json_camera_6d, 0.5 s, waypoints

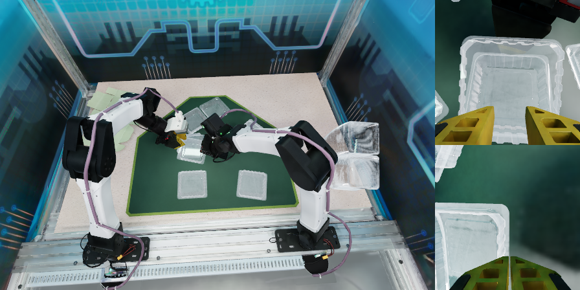R -38 22 923, -38 17 91, 89 33 31, 0. L -130 -16 884, 69 46 56, -12 83 -54, 25. Camera 824, 0 -53 -85
{"right": {"position": [-0.038, 0.022, 0.923], "rotation": [0.248, -0.927, 0.282, 0.891, 0.332, 0.309], "gripper": 0.000}, "left": {"position": [-0.130, -0.016, 0.884], "rotation": [0.716, -0.306, -0.628, -0.119, 0.832, -0.541], "gripper": 0.025}}

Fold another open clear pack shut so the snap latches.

{"right": {"position": [-0.016, 0.018, 0.891], "rotation": [0.216, -0.926, 0.309, 0.942, 0.281, 0.184], "gripper": 0.000}, "left": {"position": [-0.104, 0.006, 0.913], "rotation": [0.708, -0.287, -0.645, -0.145, 0.835, -0.531], "gripper": 0.025}}
